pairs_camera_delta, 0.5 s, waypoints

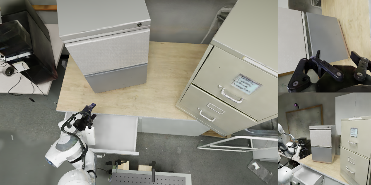R -245 93 1044, 38 -61 70, -11 72 69, 88. Camera 1299, -1 -37 -93

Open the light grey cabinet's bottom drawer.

position x=-14 y=-80 z=+35 rotation rx=+5.9 ry=+4.8 rz=-6.7
